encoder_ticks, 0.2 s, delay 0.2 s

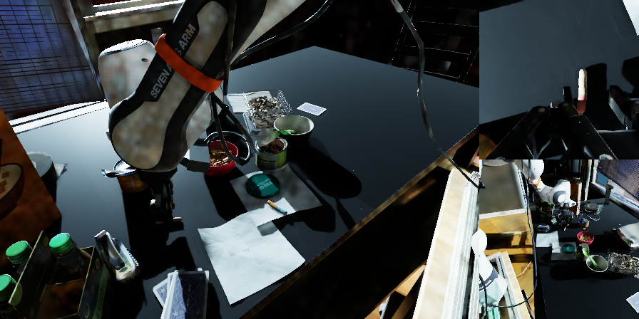R joints 37 41 -13 -105 13 143 -28, 589 261 35, 0 -1 -100, -70 72 -1, 43. Camera 207 500 484, 49 -63 -60, -81 -59 -4
2466,2510,1896,854,2200,3681,1734,43

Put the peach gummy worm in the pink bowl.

2461,2527,1895,873,2213,3679,1727,44
